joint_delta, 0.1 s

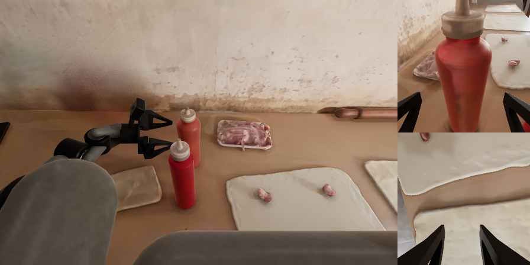R joints -49 108 -77 -92 11 -31 -49, 238 -500 130, 4 25 -97, 99 -15 1, 37. L joints 10 62 0 -117 42 -5 -64, 465 147 156, 19 -96 -20, -98 -19 -2, 89. Torso joints 707. Base. Camera 65 61 573, 70 0 -72, 0 -100 0

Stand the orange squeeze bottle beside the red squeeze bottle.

R500500500500500500500501 L511518519503518491489501 B500500500
